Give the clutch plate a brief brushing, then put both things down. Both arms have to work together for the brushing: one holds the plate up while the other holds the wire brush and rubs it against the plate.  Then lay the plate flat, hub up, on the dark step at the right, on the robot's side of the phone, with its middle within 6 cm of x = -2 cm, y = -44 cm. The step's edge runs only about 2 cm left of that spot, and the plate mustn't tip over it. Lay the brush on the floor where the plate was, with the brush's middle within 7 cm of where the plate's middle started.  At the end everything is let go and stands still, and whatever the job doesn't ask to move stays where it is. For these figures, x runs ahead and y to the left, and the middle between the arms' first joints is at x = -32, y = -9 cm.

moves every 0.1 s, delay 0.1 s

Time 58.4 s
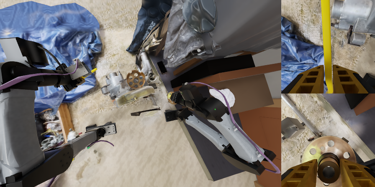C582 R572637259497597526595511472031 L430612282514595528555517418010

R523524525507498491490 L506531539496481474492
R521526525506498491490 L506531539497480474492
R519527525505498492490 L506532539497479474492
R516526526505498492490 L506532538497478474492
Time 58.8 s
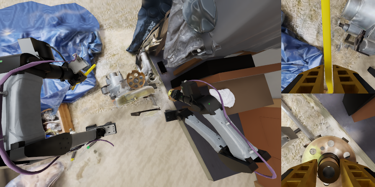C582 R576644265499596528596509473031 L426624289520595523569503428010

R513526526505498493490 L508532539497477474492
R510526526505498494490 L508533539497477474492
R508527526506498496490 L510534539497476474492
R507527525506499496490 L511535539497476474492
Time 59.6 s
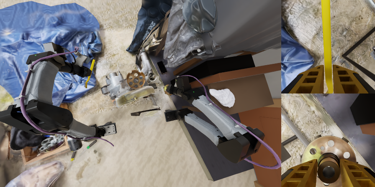C582 R575661278497596529597509478031 L421648303530593521590479463010

R510527524507504495490 L522534541498475475492
R511527524507506494490 L526534542498475475492
R514525525508508493490 L529535541498476475492
R516524526509511492490 L531536540497477476492
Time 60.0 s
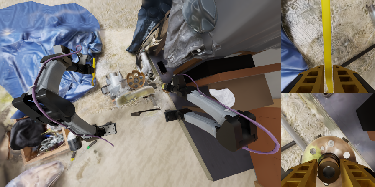C582 R573670283497595530597510478031 L421660311533591524594470486010

R520521528511515489490 L535537538497480476492
R523519530512519487490 L537538536498481476492
R524516532513520486490 L537539533498482476492
R523513535514520486490 L537540531498483477492
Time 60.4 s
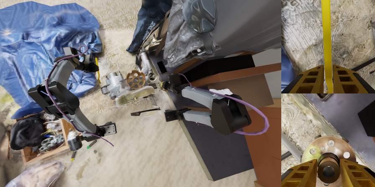C582 R574679289502595532595508470031 L424672318535590526592462506010

R521511538514517487490 L537540530498485477492
R521512537514515488490 L538540528498486478492
R523514533512513489490 L539541525499488479492
R525515528511512489490 L539542523499489479492
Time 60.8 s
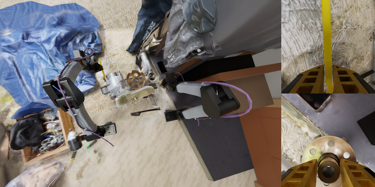C582 R575686297510592537592505461031 L428685324537588528588457521010

R524508521509511490490 L535529518500493481492
R526507519509510490490 L534527516501494482492
R527506518508510490490 L533524514501495483492
R527509517507509490490 L533525514502496483492
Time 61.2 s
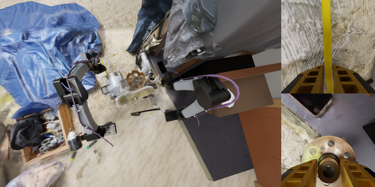C582 R575692302512591540591506459031 L431695328538588530584454528010

R527505512506509490490 L533522510501498483492
R526503510506508490490 L533521506500499483492
R525502509506507490490 L531518506501499484492
R526503509505507490490 L531516507501500484492
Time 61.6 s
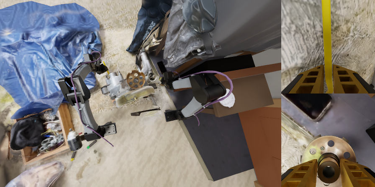C582 R576695305513590541590507457031 L433700329538587531583453531010

R526503507505507490490 L531516506501500485492
R526502507504507490490 L531517505501500484492
R525502506504506489490 L531517503500500484492
R524502506504506489490 L531517503500500485492
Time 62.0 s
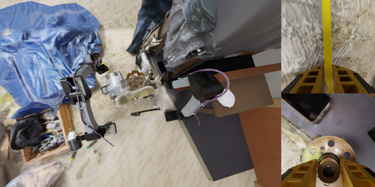C582 R577697306513590541589507456031 L434703330538587532582452531010

R524501505504505489490 L530516503500501485492
R525499504504505489490 L530512502501501485492
R525497503504505489490 L529510502501501485492
R524497503503506489490 L528508501501501485492
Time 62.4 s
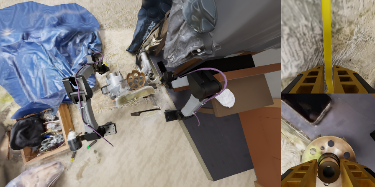C582 R577698307513590542589508456031 L434705331539587532582452532010

R524497501503506489490 L527509500500501485492
R524498501503506489490 L528509499500501485492
R522498500502505490490 L528509499499501485492
R519498499502504491490 L526507498499501486492
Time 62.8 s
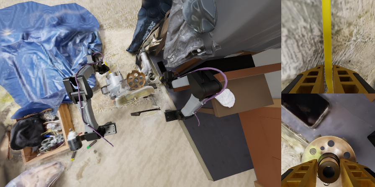C582 R579698308516589543589506454031 L435706332540586533581451532010

R514498498501503493490 L522502499500502488492
R509499497501502495490 L515495502502502490492
R506500496500501497490 L509491504503501492492
R504501496 L505492503502501495492
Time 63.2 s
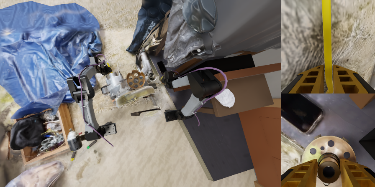C582 R582698309522587544588502452031 L440709331546583531577445532010

R502501497 L502495502501501497492
R500500499 L500497500
L499498500
L498501497
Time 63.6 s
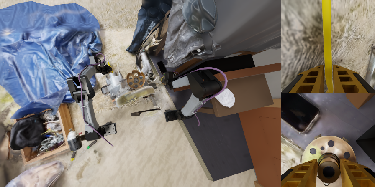C582 R583698308523587544588501452031 L442707332550580533575441531010

L499501497
L499501497
L499501497
L499501497
L499501497
L500501497
L500501498
L500501498
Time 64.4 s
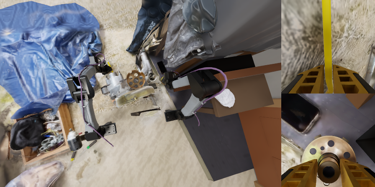C582 R583698308523587544588501452031 L442707332550580532575441531009

hold
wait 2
R502503501499500501490 L499502500
R504506503498500501490 L499504500
R505509504497500501490 L499504500
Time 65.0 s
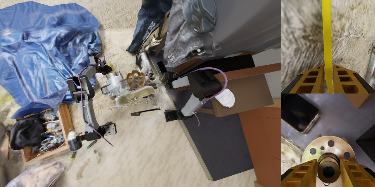C582 R584698308524587544588501452031 L442707331550580532575441531009

R504512506496500502490 L499505500
R500512508496499503490 L499506500
R498511508497498503490 L499506500
R498511505496498503490 L500506500
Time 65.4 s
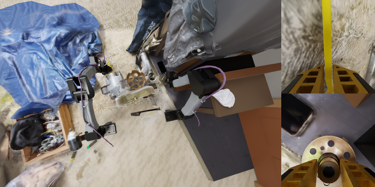C582 R586701309524588542587500450031 L442707331550580532575441531010

R498511502496498503490 L500506500
R497509502497498503490 L499506500500499500522
R497507502497498502490 L499505500500499500522
R496506503498499502490 L499504501500499500517
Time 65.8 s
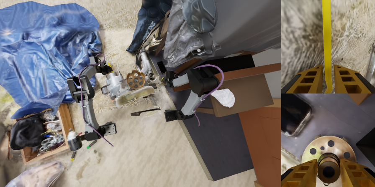C582 R587703309523589540587500451031 L442708331550581531575441531021

R496505504498499502490 L499502502
R497504503 L498494502
R497504502 L496485502
R497504501498499502515 L492472500
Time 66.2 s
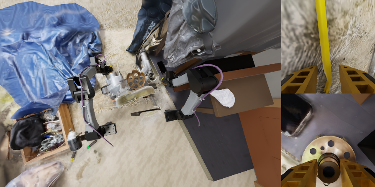C582 R586704309522589539587500451031 L442709330550581531575441531030

R497504502498499502515 L488460497
R497496500498499501514 L483448493
R496489496497499501500 L478435494503500501500
R494478490496499501500 L475428494505500501500
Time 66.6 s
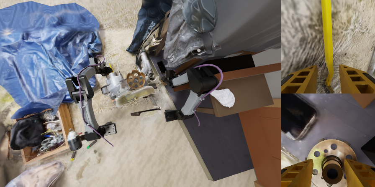C582 R586703311521589540587501451045 L441706327550582528574442534030

R490465490 L476430492505501501500
R485455489 L478437485503501500500
R482455482 L481444480
R482464474497500500500 L488458482
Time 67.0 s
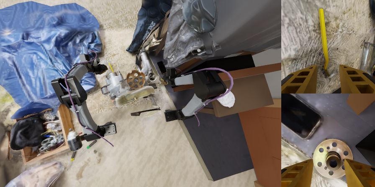C582 R584693311520589541588502452045 L433691326548581532575442532030

R487473471495502500500 L495467488
R492479471495503499500 L500473493
R497486476496503498500 L503476494
R498488478497503498500 L502475496
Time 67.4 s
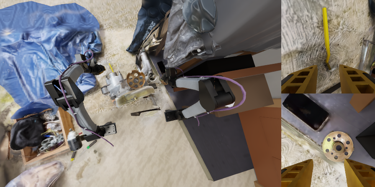C582 R578684307517590540589503454045 L430688323548582531576443532030

R499488480498503498500 L502474497
R499487482499503498500 L501475499503501499500
R499487484499503497500 L500479502503500499500
R500488485499503497500 L499487502
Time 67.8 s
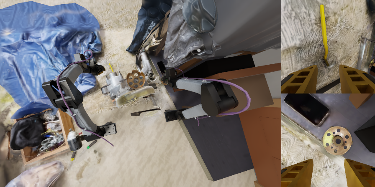C582 R576681304517591539588503453045 L431684322549581531575442531030

R500489485499503497500 L499497500
R500488487500503497500 L499503498
R500488488501502498500 L499504498
R502491489501502498500 L499504499
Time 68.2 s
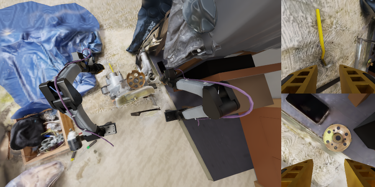C582 R575679303518591538588503453045 L431681322550580533575441530030

R503493490500502498500 L500504499
R504495491500502497500 L500504499
R503496491500502497500 L500504499
R503495492500502497500 L500503500
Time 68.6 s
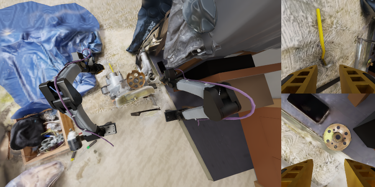C582 R575678302517591538588503453045 L431681322550580532575441530030

R503495492500502498500 L500503500
R503496493 L500503500
R503497495 L500503500
R502499497 L500503500
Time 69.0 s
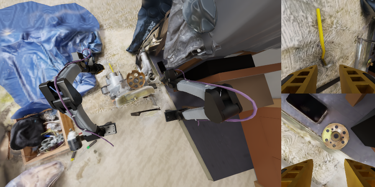C582 R575677301519590538588502452045 L431681322550580532575441530030

R501500499 L500503500
L500503500
L500503500
L500503500
L500503500
L500503500
L500503500
L500503500
L500502500
L500502500
L500502500
L500502500
L500502500
hold
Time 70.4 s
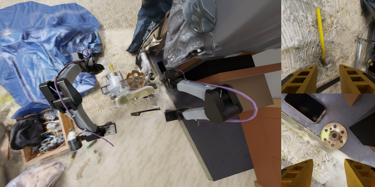C582 R576677300520590538587501451045 L431681322550580532575441531030

hold
hold
hold
hold
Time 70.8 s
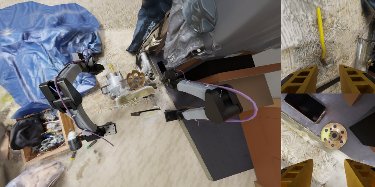C582 R576677300520590538587501451045 L431682322550581532575441531030

hold
hold
hold
hold
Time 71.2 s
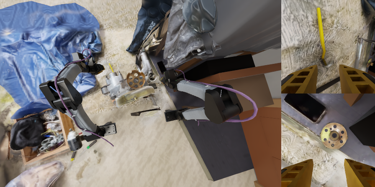C582 R576677300520590538587501451045 L431682322550581532575441531030

hold
hold
hold
hold
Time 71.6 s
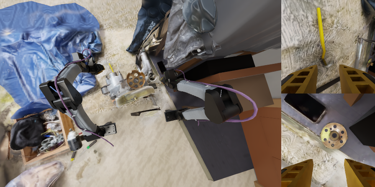C582 R576677300520590538587501451045 L431682322550581532575441531030

done
